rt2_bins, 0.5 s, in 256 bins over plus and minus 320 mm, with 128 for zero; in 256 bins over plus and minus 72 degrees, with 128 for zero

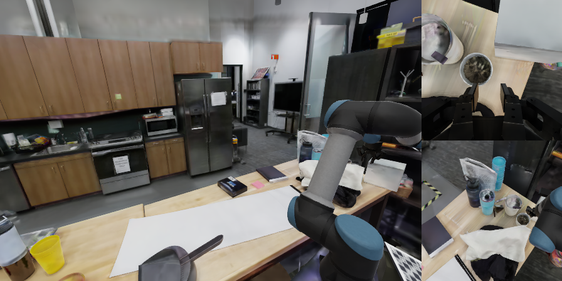R 736 -223 192, 27 -4 -96, -32 -95 -5, 30. Camera -550 202 683, 84 44 -31, 44 -89 -6

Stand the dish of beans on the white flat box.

0 134 126 108 128 128 128 165
